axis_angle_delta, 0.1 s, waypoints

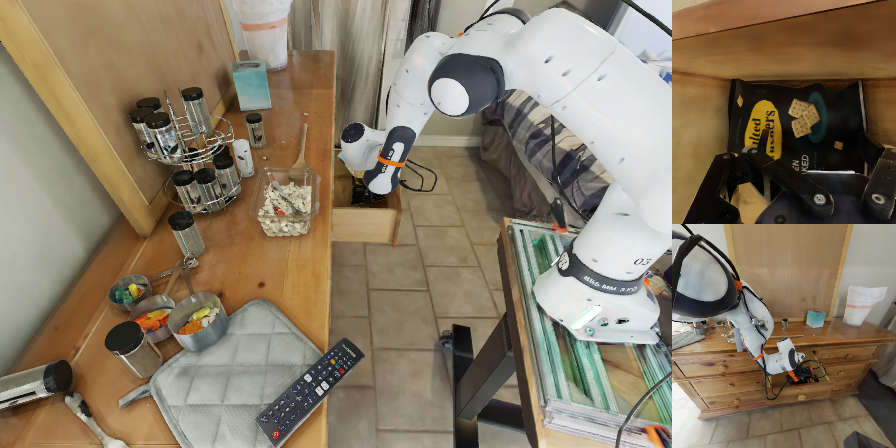R 493 -453 -233, -15 -43 -89, -21 89 -40, 88. Camera 387 509 507, 17 -71 -69, -97 -24 0

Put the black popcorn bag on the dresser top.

position: 0.4 -0.9 -0.3; rotation: 0.37 -0.91 -0.17 0.9; gripper: 8.8
